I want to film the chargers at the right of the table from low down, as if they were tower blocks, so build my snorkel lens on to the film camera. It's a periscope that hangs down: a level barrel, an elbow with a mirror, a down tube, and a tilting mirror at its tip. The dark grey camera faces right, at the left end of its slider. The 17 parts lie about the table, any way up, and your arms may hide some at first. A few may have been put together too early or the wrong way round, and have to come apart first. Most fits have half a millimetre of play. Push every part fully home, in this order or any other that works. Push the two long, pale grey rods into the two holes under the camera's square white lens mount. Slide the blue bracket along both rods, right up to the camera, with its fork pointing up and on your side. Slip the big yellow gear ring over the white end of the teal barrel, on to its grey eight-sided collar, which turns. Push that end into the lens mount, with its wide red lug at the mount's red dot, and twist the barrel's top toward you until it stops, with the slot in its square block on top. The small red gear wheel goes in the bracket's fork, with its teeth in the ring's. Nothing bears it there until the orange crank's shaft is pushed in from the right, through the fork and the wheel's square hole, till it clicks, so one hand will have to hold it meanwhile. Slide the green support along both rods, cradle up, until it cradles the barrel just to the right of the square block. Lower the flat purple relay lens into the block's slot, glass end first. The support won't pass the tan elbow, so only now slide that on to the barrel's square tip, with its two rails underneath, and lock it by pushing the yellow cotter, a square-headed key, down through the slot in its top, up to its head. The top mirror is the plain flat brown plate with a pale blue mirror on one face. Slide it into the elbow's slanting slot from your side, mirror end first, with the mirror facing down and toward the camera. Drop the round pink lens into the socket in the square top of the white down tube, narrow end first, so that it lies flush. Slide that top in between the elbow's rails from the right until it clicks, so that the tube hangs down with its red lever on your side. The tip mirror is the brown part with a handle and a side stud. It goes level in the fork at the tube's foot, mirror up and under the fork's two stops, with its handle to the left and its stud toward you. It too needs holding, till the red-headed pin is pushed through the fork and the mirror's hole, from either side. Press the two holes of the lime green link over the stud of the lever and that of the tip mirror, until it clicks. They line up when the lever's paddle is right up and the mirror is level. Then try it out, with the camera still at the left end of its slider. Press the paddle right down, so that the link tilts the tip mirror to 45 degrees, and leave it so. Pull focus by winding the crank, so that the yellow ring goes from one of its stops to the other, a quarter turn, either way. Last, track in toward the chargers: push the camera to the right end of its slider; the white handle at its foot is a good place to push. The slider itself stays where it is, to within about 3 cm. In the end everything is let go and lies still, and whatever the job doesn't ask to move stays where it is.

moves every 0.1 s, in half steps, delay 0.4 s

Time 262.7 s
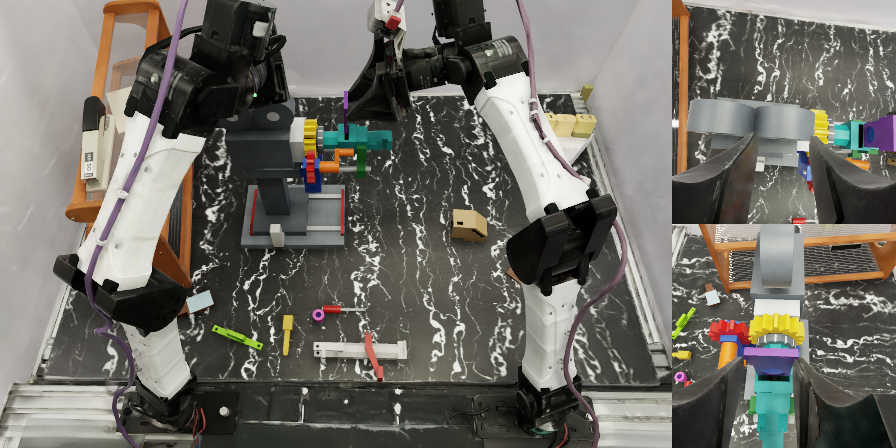C559 R498646394403525501501501600037 L468632391499551586599489508037

R502504500
R500510500
R500514500502502498490
R502506498
R502498496506502497490
R502498496
R502496498
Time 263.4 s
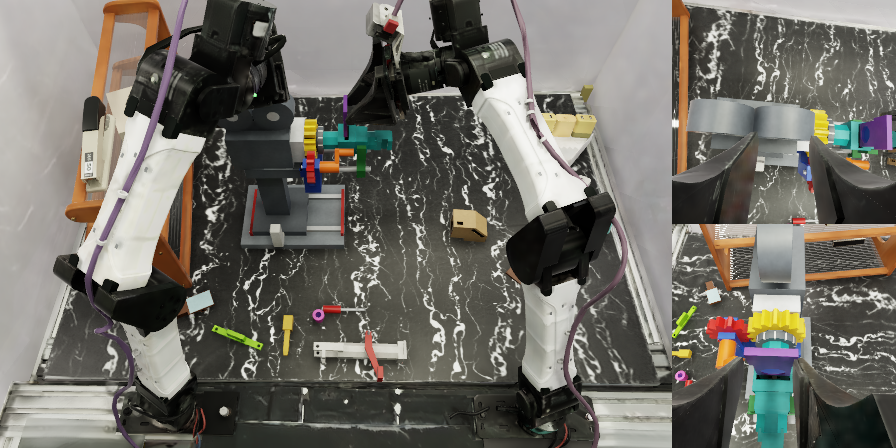C559 R498649395403525500501502600037 L468632391499551586599489508037

R502496498
R502496496
R502496496
R502496498
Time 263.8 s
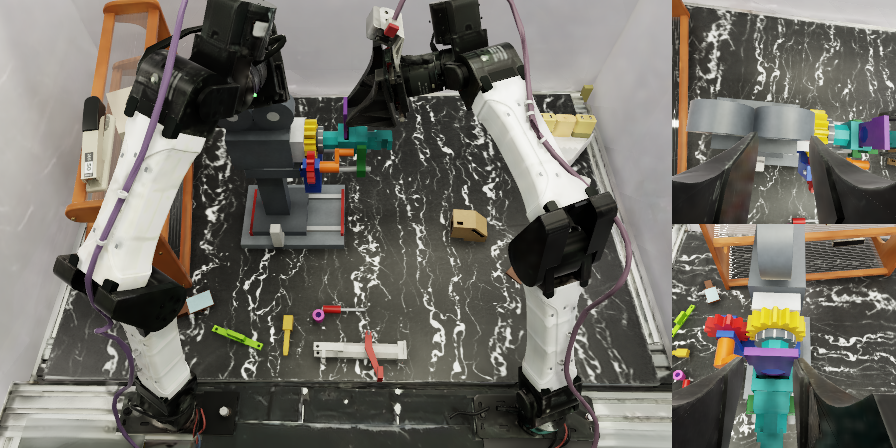C559 R498650394403525501501501600037 L468632391499551586599489508037

R502496498
R502496498
R502498498
R502496498
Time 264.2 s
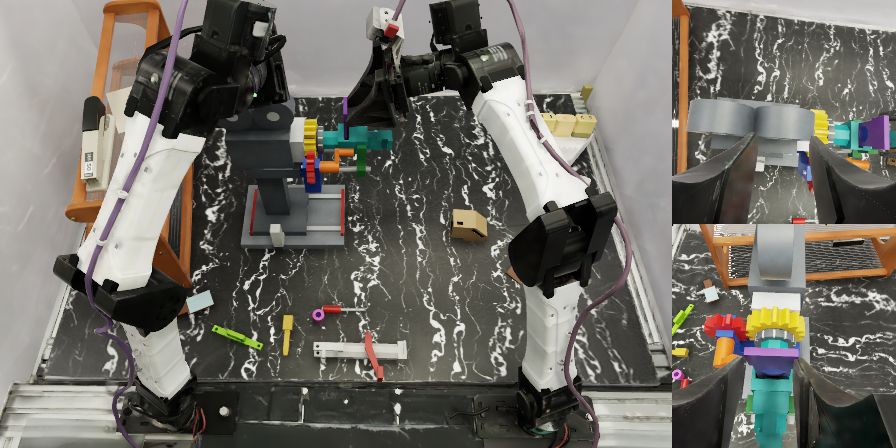C559 R498650394403525501501500600037 L468632391499551586599489508037

R502496498
R500494498
R500492498
R500492498
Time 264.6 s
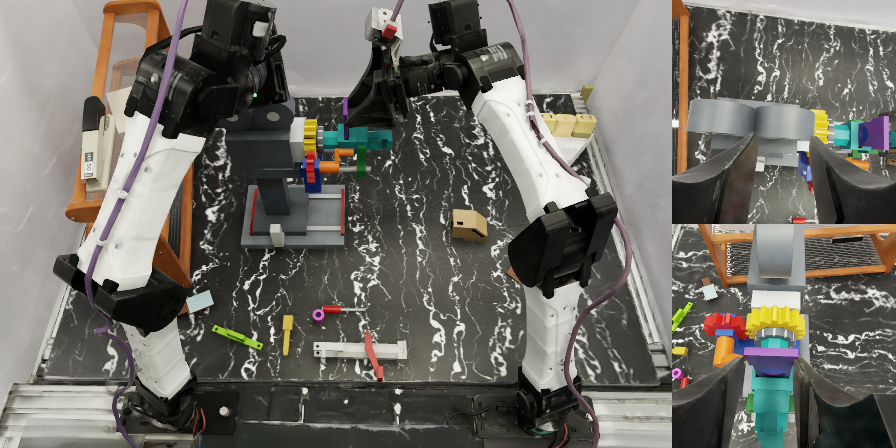C559 R498650394404527502502501600037 L468632391499551586599489508037

R500492500
R500492500
R500494500
R500494500
R500494500
hold
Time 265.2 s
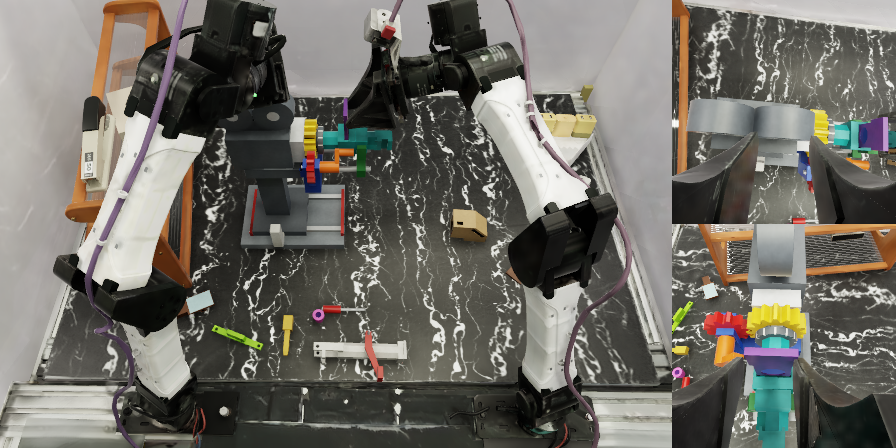C559 R498650394404528502502501600037 L468632391499551586599489508037

hold
hold
hold
R500504500
R498508498498500500490
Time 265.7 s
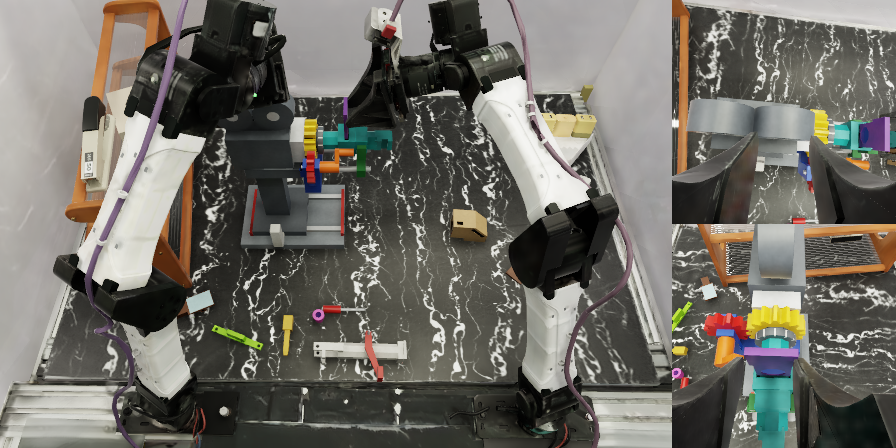C559 R498650394404527502502500600037 L468632391499551586599489508037

R498510498496500498490
R500514498494500499490
R500514498494500499490
R500516498494500497490
R500522500494500499490
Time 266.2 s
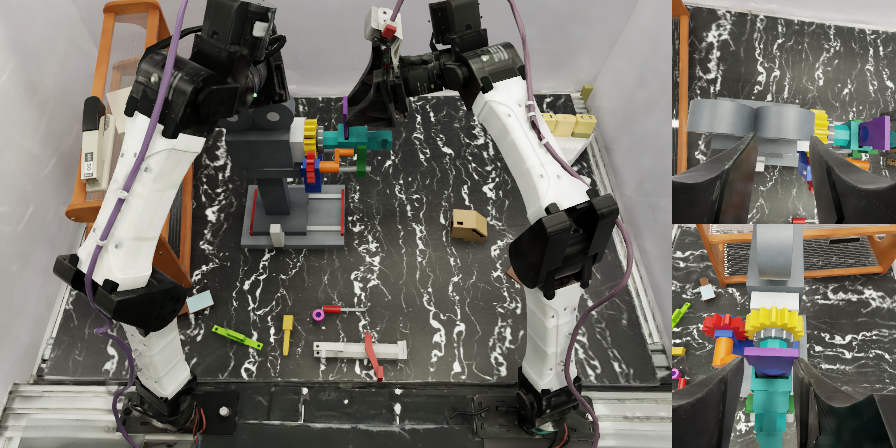C559 R498650394404527502502499600037 L468632391499551586599489508037

R502526500
R504532502496500500490
R504532504
R503534506
R503530506
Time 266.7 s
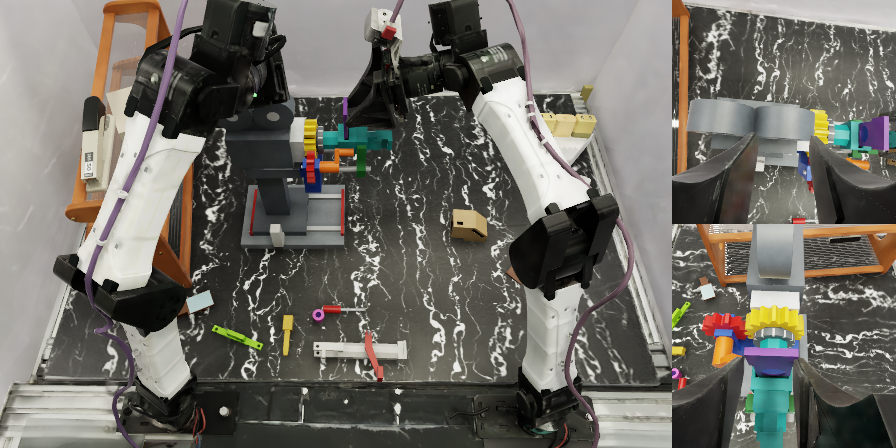C559 R498650394404527502502499600037 L468632391499551586599489508037

R500528504
R500522504
R502520504
R502524504496500498490
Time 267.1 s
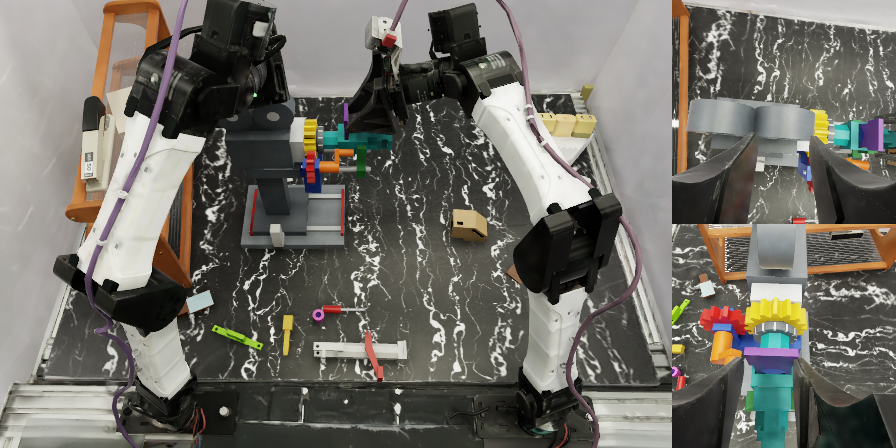C559 R498653394404527502502500600037 L468632391499551586599489508037

R502528504
R502526504
R502532504494502499490
R502534504494502499490
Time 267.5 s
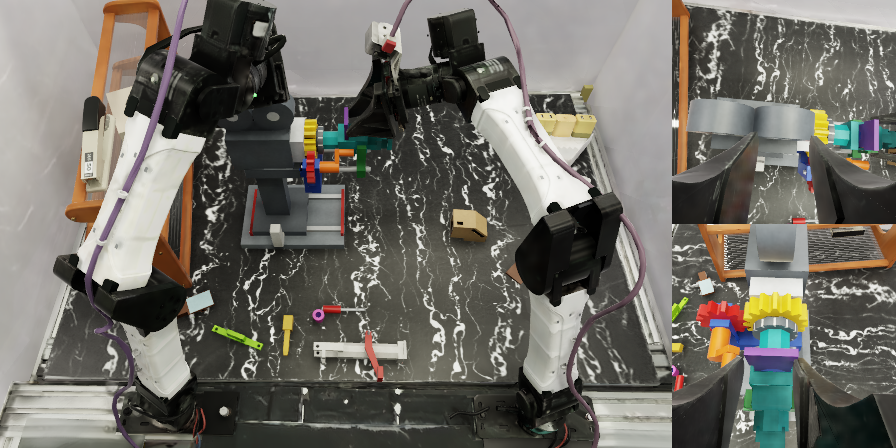C559 R498656394404527502502500600037 L468632391499551586599489508037

R503536506494502497490
R503530506494502497490
R503526506494502497490
R503526506494502497490
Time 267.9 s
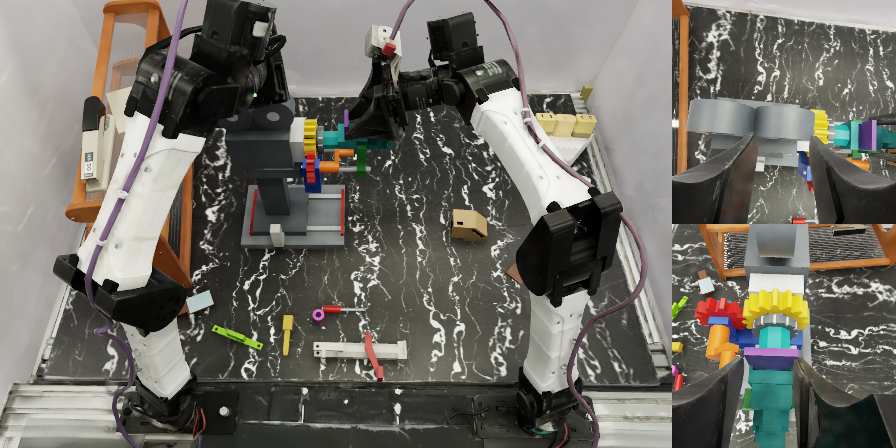C559 R498657394404527502502500600037 L468632391499551586599489508037

R503526506494502497490
R503526506494502497490
R503526506494502497490
R503524506494502497490
R502522504494502497490
R502520504494502497490
R502518504494502497490
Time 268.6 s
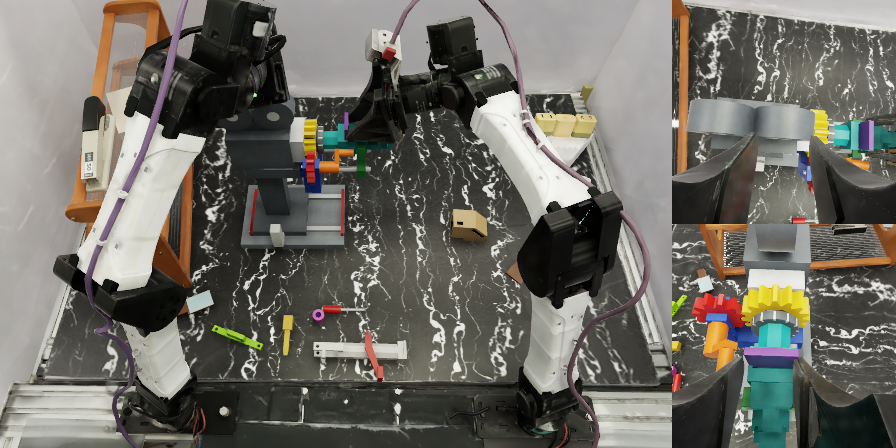C559 R498658394404526502502500600037 L468632391499551586599489508037

R500500500500500500490
hold
hold
hold
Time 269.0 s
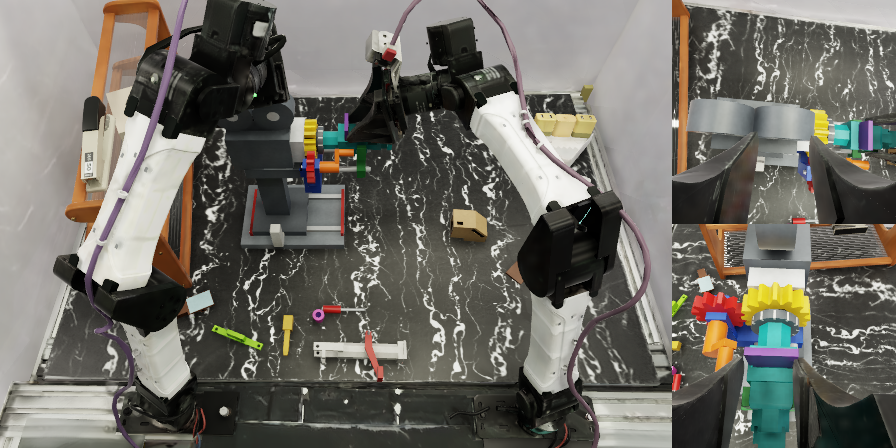C559 R498659394403526501501500600037 L468632391499551586599489508037

R502508502498502498519 L492516487496498504500
R502514504496502496519 L485532474491496507500
R502506502498502498518 L477552454483492510500
R500490500502500502500 L472552445481488510500
R498484500 L471550443481488510500
R508478501506498503500 L469560437475486509500
R516472502506500503500 L468568431469486510500
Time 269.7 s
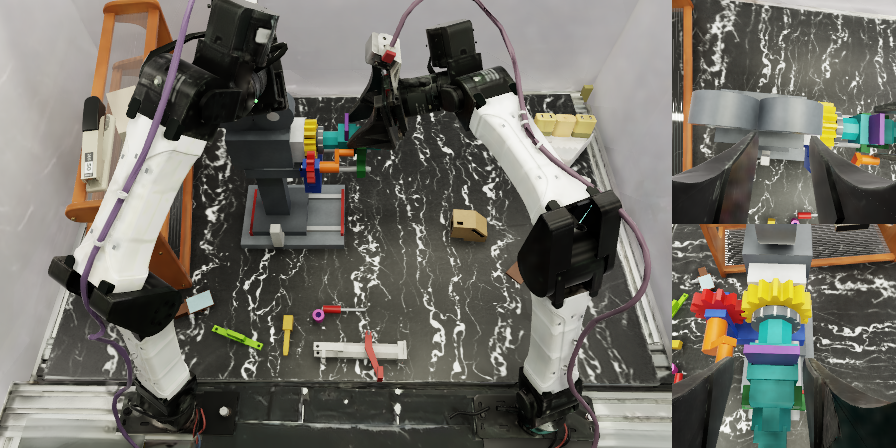C559 R498660394404527501502501600054 L466636389497554584599492509037

R522470500506498503500 L468572427465484508500
R538460500506498503500 L469574423462486506500
R552450498506498503500 L473576419462486506500
R558440495509496505500 L476578414462488504500
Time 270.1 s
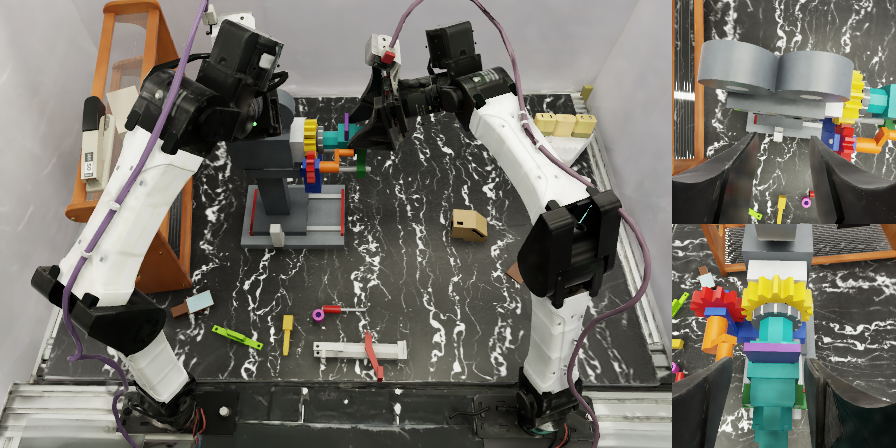C559 R499661394404527501502502600055 L463643381491562578599497513037

R541450491507494505500 L484558431470492501500
R543480485504494502500 L488558433472492497500
R548504480500494500500 L493564434471492495500
R562516479500496496500 L493578422465494496500
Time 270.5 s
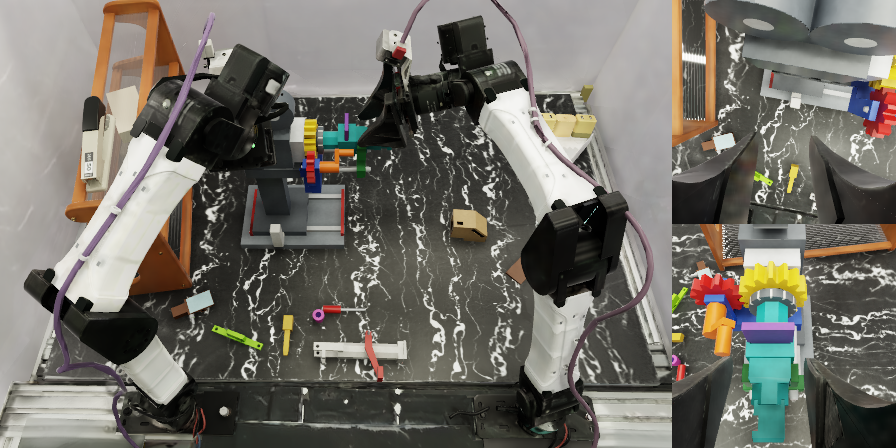C559 R504659395404529504505502600055 L459653372484573567598503519037

R552510482 L495560438472496497500
R548512478502496500509 L499560440473496497500
R543516475502494500509 L503566439475496495500
R549520472504494500507 L502582429471498495500
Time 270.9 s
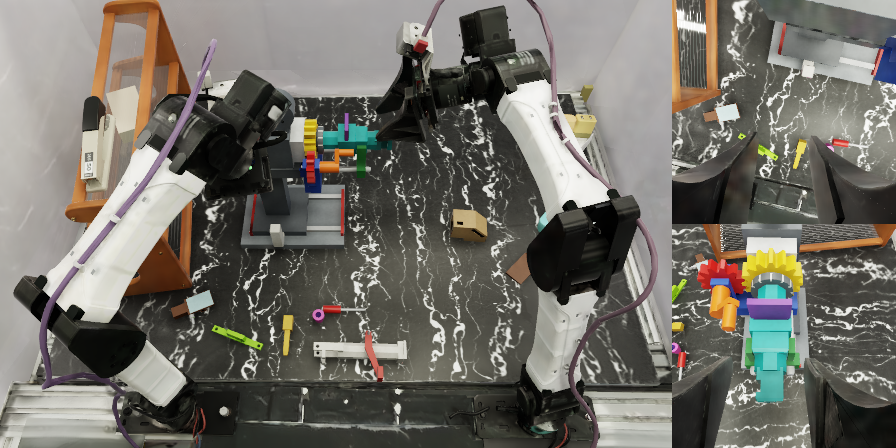C559 R512657395405530505505500600055 L457661363483581557597506522037

R541498475506496501500 L506560445477498495500
R546504477508496501500 L511560454481500492500
R547510473508496501500 L517566456481500490500
R557522471510496499500 L516584446477502491500
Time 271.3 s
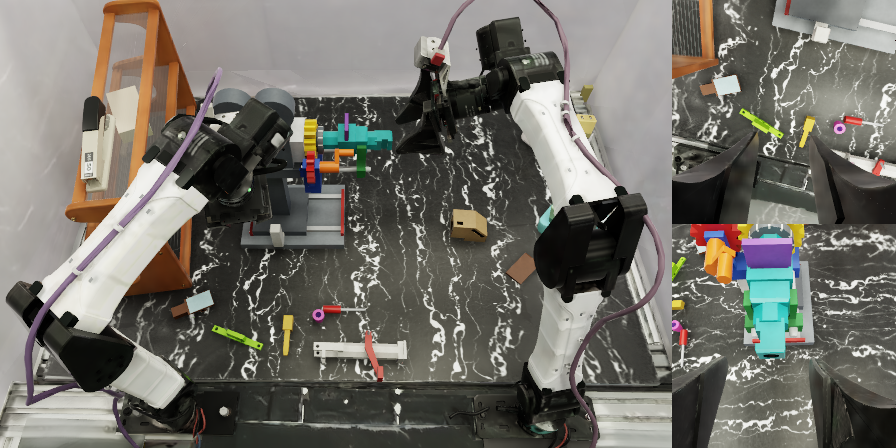C559 R520664394406535505507503600063 L456671355482587546597508522037

R546510477508498501500 L515562456481502492500
R544512481510498499500 L520564464483504492500
R542518481512498499500 L524570467483506490500
R552532478510498497500 L526588459479508490500
